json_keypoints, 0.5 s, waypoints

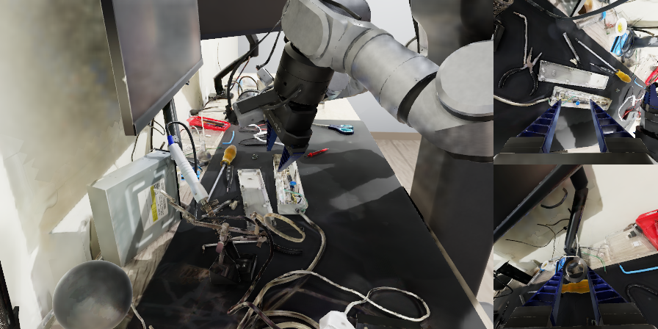R 459 -223 104, 95 19 -24, 5 -88 -48, 44. L 342 71 120, 29 -28 -91, 40 -83 38, 58. Camera 337 750 406, 8 -91 -41, -100 -9 -1
{"right": {"points": [344.8, -245.3, 132.3, 457.6, -195.0, 118.9, 460.9, -250.7, 88.6]}, "left": {"points": [307.9, 105.1, 229.8, 357.9, 38.7, 135.0, 326.8, 103.2, 105.1]}}

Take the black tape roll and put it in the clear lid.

{"right": {"points": [433.2, -317.9, 116.5, 533.3, -309.7, 50.1, 531.6, -329.5, 48.0]}, "left": {"points": [263.7, 121.3, 169.0, 328.7, 87.3, 66.1, 306.6, 162.6, 57.6]}}
